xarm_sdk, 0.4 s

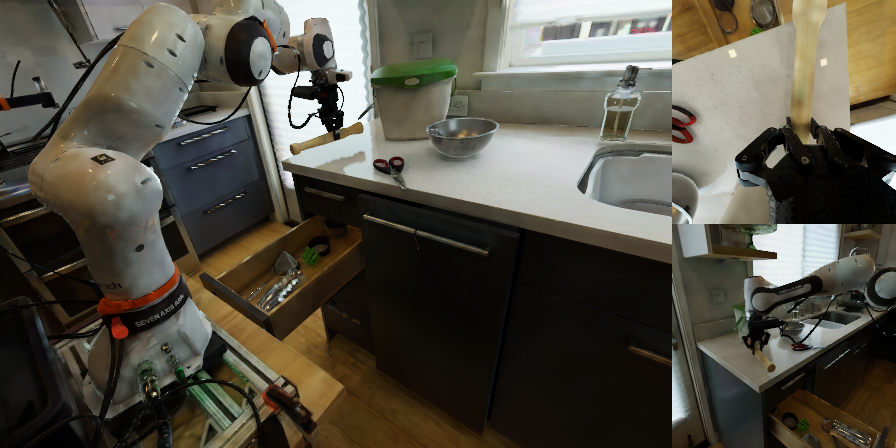R 743 221 54, 2 -1 -100, 30 95 0, 36. Camera -81 -571 368, 60 62 -50, 66 -74 -13
arm.set_servo_cartesian([742.8, 221.3, 53.5, 180.0, 1.5, 162.7])
arm.set_gripper_position(344)

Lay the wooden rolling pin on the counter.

arm.set_servo_cartesian([747.7, 222.7, 53.0, 180.3, 0.0, 164.3])
arm.set_gripper_position(3)
